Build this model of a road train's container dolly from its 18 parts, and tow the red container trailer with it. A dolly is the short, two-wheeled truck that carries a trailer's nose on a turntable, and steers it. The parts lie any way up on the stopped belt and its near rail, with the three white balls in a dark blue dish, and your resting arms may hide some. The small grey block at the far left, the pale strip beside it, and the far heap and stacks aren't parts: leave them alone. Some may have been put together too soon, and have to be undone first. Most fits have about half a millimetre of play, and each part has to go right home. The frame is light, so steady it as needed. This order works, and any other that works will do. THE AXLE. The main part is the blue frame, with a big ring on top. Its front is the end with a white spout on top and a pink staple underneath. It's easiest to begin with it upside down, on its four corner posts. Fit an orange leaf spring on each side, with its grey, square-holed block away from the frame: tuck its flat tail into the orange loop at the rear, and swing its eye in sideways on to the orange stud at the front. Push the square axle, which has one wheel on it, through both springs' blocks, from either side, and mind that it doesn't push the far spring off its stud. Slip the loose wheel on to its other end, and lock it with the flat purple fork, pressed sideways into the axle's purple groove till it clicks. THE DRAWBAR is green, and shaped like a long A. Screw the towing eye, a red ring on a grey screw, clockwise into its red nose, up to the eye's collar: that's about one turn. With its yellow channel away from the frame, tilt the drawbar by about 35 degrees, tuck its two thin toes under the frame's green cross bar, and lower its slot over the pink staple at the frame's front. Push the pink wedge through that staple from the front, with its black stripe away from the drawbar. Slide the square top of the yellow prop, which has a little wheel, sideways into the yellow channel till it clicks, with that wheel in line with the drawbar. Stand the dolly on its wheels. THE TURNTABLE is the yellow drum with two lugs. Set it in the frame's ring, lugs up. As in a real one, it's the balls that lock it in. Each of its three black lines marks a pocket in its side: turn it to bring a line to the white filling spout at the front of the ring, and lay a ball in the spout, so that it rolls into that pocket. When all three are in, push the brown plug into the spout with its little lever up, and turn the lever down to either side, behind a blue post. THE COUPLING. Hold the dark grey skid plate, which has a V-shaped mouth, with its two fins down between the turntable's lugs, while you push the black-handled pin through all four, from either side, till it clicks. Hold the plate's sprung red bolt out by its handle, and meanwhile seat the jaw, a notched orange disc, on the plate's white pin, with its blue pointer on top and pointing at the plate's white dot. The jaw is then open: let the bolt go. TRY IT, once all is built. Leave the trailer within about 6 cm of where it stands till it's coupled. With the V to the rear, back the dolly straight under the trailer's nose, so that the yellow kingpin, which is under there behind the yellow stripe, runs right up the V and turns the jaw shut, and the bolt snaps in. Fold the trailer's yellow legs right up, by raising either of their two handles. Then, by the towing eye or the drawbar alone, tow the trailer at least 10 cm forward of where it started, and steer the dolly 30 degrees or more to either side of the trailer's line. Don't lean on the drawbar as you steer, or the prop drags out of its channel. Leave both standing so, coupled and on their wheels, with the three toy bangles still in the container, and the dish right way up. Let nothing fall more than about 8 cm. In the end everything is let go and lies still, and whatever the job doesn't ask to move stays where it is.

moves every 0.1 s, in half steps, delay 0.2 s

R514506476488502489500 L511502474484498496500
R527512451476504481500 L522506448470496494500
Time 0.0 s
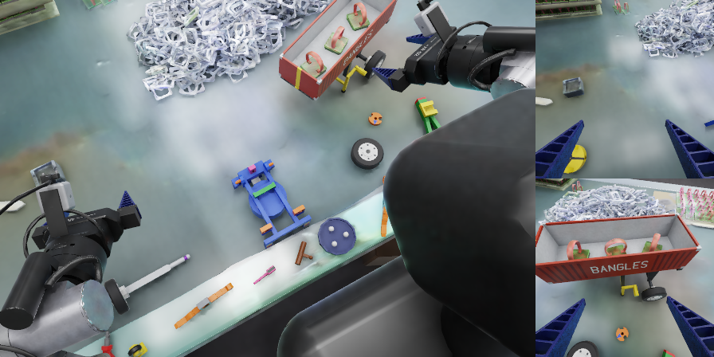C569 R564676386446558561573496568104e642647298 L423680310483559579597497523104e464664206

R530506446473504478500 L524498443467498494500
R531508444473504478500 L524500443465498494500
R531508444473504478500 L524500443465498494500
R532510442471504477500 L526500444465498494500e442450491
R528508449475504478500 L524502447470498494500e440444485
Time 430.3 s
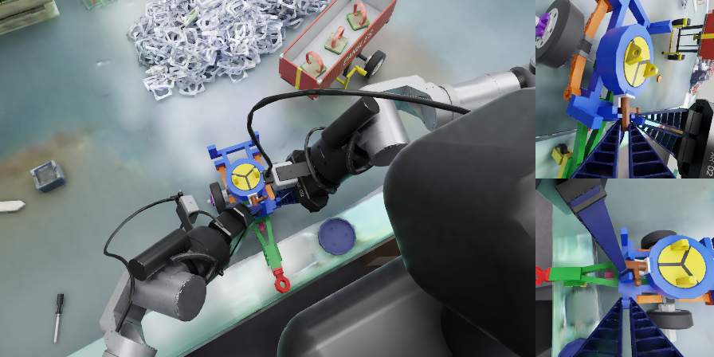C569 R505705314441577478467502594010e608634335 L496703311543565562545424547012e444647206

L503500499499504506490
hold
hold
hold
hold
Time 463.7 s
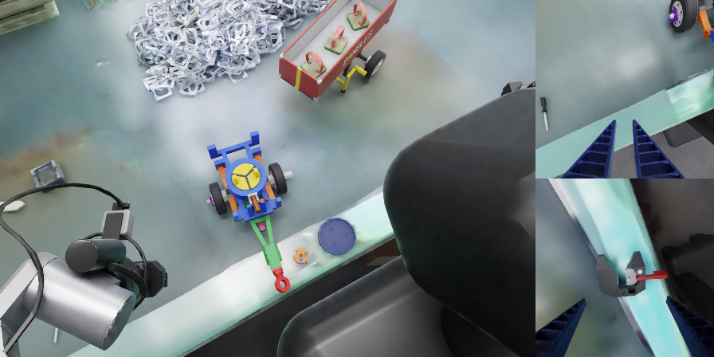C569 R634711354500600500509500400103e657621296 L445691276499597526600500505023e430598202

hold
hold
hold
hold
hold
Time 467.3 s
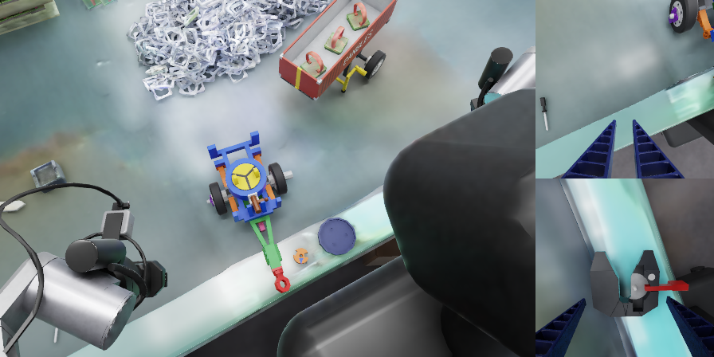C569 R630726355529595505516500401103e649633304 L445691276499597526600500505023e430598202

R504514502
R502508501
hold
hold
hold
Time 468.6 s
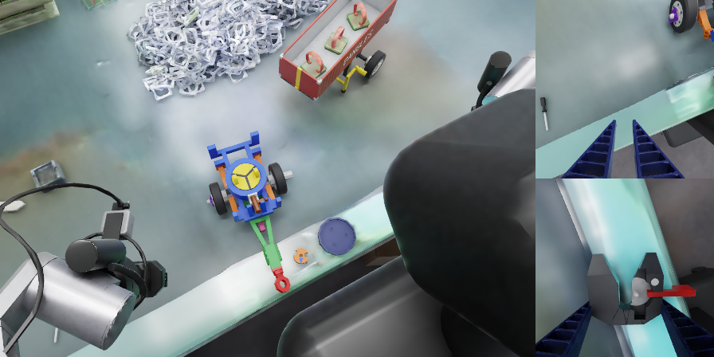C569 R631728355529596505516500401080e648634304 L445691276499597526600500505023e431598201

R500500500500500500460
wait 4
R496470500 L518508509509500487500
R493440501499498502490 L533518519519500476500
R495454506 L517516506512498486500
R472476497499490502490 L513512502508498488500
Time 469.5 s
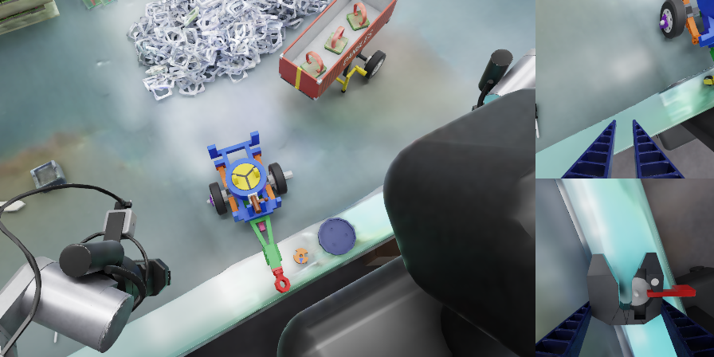C569 R630723355528596504517499401080e649633304 L449692279508594533599490504023e431597201

R445478485496482503490 L520510510511500483500
R434474489496478503490 L521514508512500481500
R433478491496478503490 L518514509514500482500
R431482490496476504490 L519516507513500479500
R426484487496474504490 L519516507513498479500
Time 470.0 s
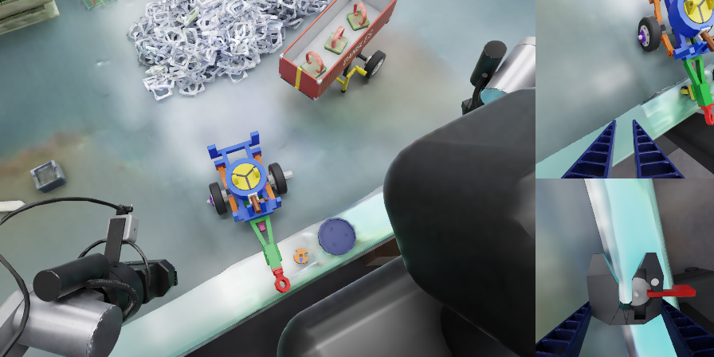C569 R618717353526596506530497405080e648630307 L454695281521588543597476501023e432597198

R454490493497486501490 L509510505505498489500
R454490493497486501490e487492525 L509510505505498489500
R443486489496480503490e481490533 L515508510513500484500
R429482489496474504490 L516512508513500479500
R456488494497484501490 L506510505506498488500
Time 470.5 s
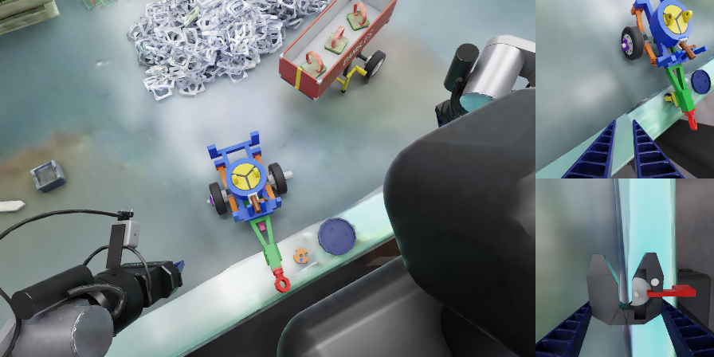C569 R603713350523597506547495412080e644632313 L459697283534579551592462497023e433604195

R454490493499486502490 L508510506506498488500
R443486489499480502490e473494531 L516510508511500483500
R428482488498474504490e466492541 L516512508512500481500
R458488494499484502490 L506508505505498489500
R457490492496486503490 L508508506506498488500
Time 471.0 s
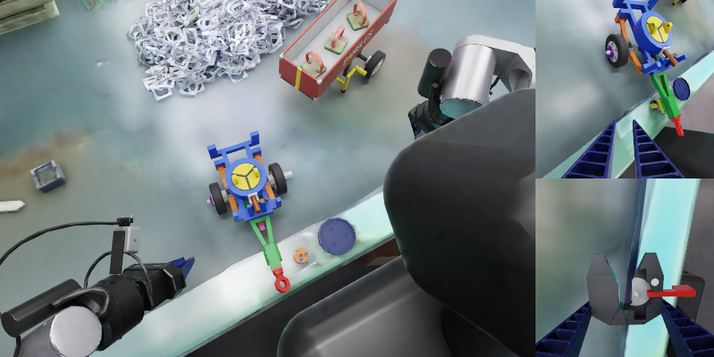C569 R589710347520598508562494422080e637632320 L464699286546568557585449492023e436617191

R441486488496480503490 L516510508511502483500
R425482489496476503490e452492541 L517512511511500479500
R456490494499484502490e471476535 L507506508506498488500
R461488498502484501490 L507506508508500488500
R446486488498480499490 L517508511511502483500
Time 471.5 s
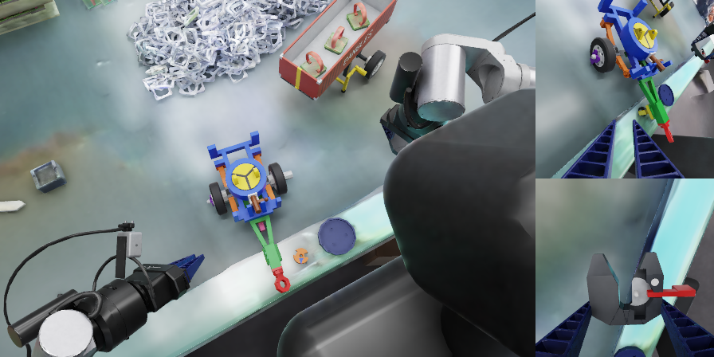C569 R576707345516598508573494432080e628632327 L468701287554557562578439488023e441630189

R424482486496476503490 L519514512511500479500
R458490494499486502490e469478527 L510508507506500488500
R460490495499486502490e469470529 L510510507505500487500
R448486492500478500490 L519510512509502482500
R426482487499474502490 L521514511511502479500
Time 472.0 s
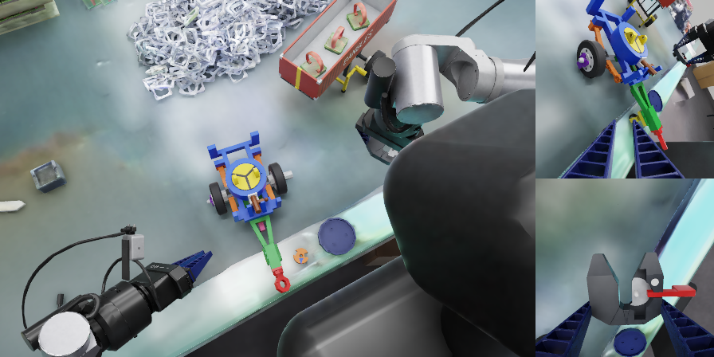C569 R564704342514599509583493444080e619631333 L472703290563543565568430481023e446640191

R459490493499486502490 L510508507506500488500e527542514
R458490494499486502490e465472520 L511510510504500488500e531544518
R445486490499480502490e449466526 L518510514509502482500
R430480492502476501490 L522514514511502479500
R458490494500486500490 L512510508505500487500
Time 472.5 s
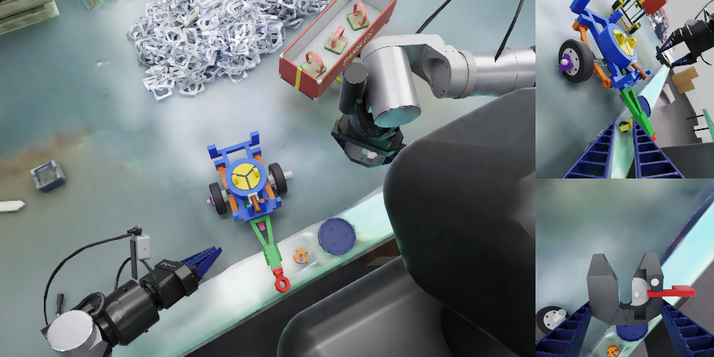C569 R549701339510599510592495461080e607628338 L477705292570528566556422473023e452651196

R458490494500486500490 L501506503
R445486490500480500490e446474513 Le519516503
R429482486499476502490e435466514 Le522518500
R461488498502486501490
R458490494501486503490
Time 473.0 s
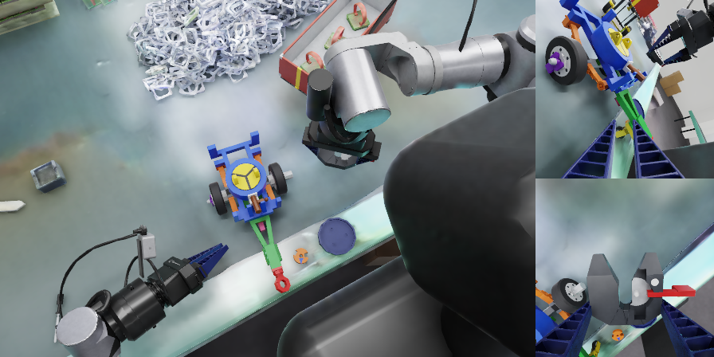C569 R534698336507599511597495478080e594624341 L479706294572522566551419471023e456657201

R443488489499478502490
R429482486499476502490e433474500
R460488495502488501490e459470502 Le521516502
R458488499504486500490 Le521516502
R445488490500480500490
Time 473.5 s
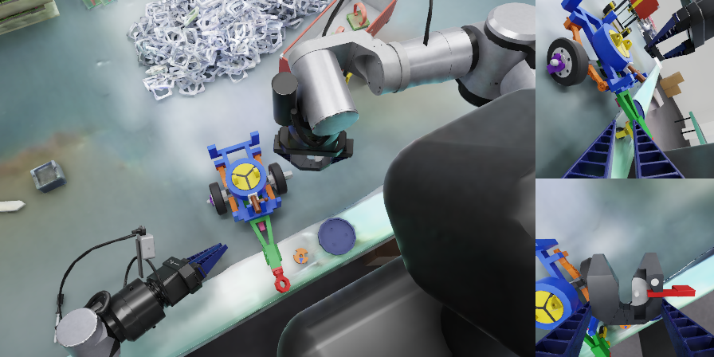C569 R521695334503599512600497493080e581620341 L479707293572523566551419472023e457657201

R429482486499476502490
R459488497502488501490
R458488494502488501490
R444486492502480501490e447474485 Le519514503
R429482486502476501490e437470479 Le519514503
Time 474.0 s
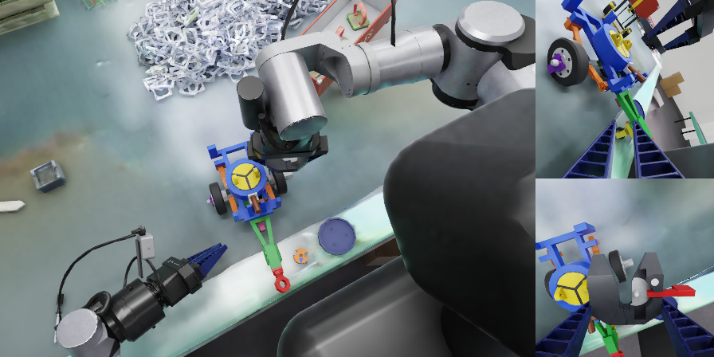C569 R509692332501599513600498509080e569617338 L479707294571522566552419472023e459659201

R459488497503488499490
R462494494502488501490
R458498494502484501490
R453496492502486501490
R463496497502490501490
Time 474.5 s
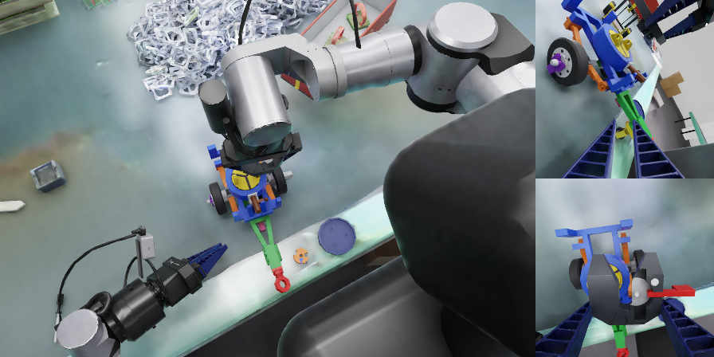C569 R495690329498599513596498526080e559614334 L479707294571522567552419472023e461661202

R474496498502492501490 Le516510504
R488508501 Le516512504
R496516503
R500518500
R498514499
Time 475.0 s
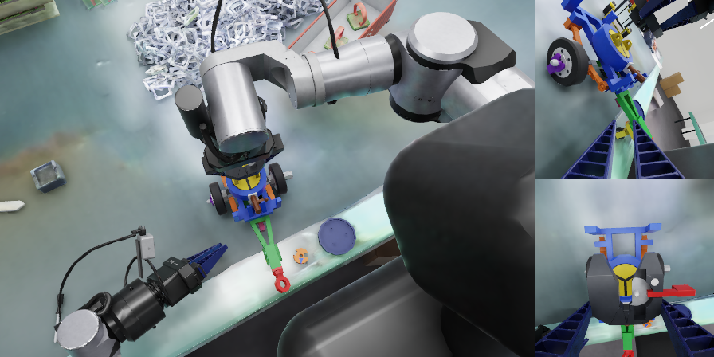C569 R490691328497599514595498532080e553614331 L479707294571522567551419472023e463662202

R498514499
R500514500
R500514500e498496499
R500510500e498494499 Le513510505
R501504503 Le513510505
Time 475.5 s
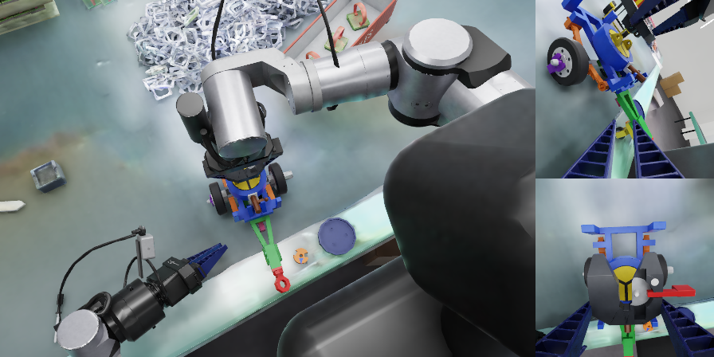C569 R490695328497599514595498532080e553615330 L479707293571522566552419472023e463662202

hold
hold
hold
hold
hold
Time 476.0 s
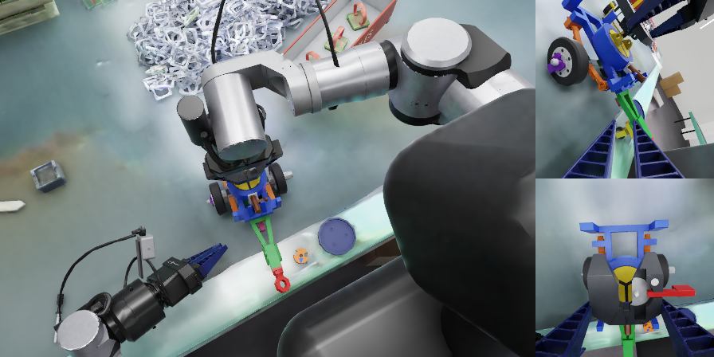C569 R490695328497599514595498532080e553615330 L479707293571522567551419472023e464663203

hold
hold
hold
R500502500499498502490
R502504501500496504490
R503504499
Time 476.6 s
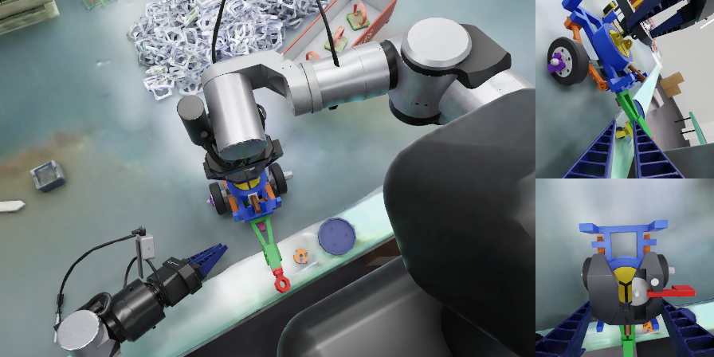C569 R490695328496599514595499532080e553615330 L479707293571522566551419472023e465663203

R502504496
hold
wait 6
R501500498
hold
hold
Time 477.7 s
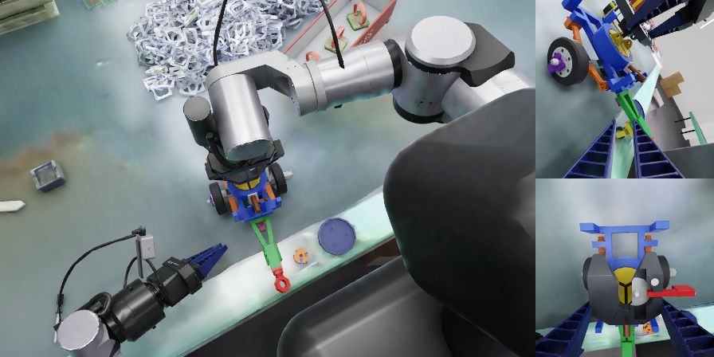C569 R490696328495599514594500533080e555615331 L479707293571522566551419472023e465663203

hold
hold
hold
R502500501502502501490
hold
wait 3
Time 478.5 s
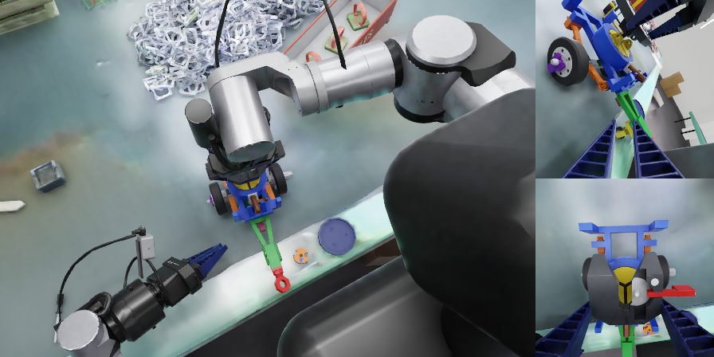C569 R490696328495599515595500533080e555615331 L479707293571522566551419472023e465663203

hold
R500506500
R500510500
R501510498
R499512497
R501514498
R500512500
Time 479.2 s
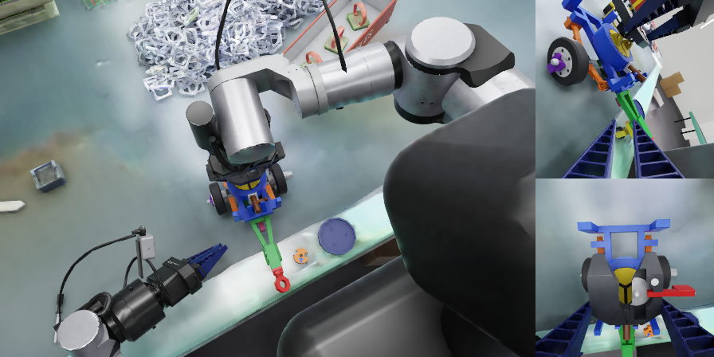C569 R490698328494599515595500533080e555616331 L479707293571522566551419472023e465663203

R500510500
R500512500501500498490
R501512498
R500506500
R500500500
